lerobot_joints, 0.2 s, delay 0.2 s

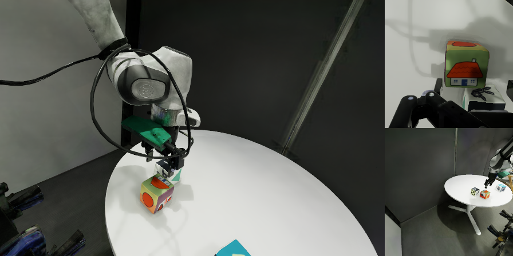R joints -7 21 -13 -129 10 149 -24, 508 -195 141, 0 0 -100, 5 100 0, 84. Camera 126 -474 524, 80 42 -43, 54 -82 20
{"j1.pos": -7.2, "j2.pos": 21.1, "j3.pos": -13.2, "j4.pos": -128.8, "j5.pos": 9.9, "j6.pos": 149.4, "j7.pos": -24.2, "grip.pos": 100}

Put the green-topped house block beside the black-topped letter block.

{"j1.pos": -7.2, "j2.pos": 20.7, "j3.pos": -13.3, "j4.pos": -129.1, "j5.pos": 9.9, "j6.pos": 149.3, "j7.pos": -24.1, "grip.pos": 100}
